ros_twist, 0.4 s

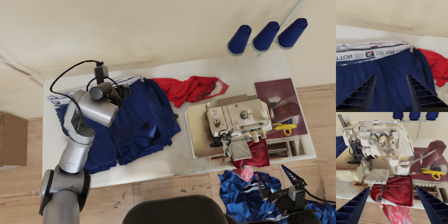R 141 -406 145, 90 12 -41, 13 -99 0, 94. L 529 123 153, 54 -11 -83, 6 -98 18, 60. Camera 189 -27 978, 26 -4 -96, -14 -99 0

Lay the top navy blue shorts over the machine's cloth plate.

right_twist: {linear: {x: 0.000, y: 0.000, z: 0.000}, angular: {x: 0.00, y: 0.00, z: 0.00}}
right_gripper: {position: 0.095}
left_twist: {linear: {x: 0.043, y: -0.043, z: -0.008}, angular: {x: -0.04, y: 0.10, z: 0.07}}
left_gripper: {position: 0.059}
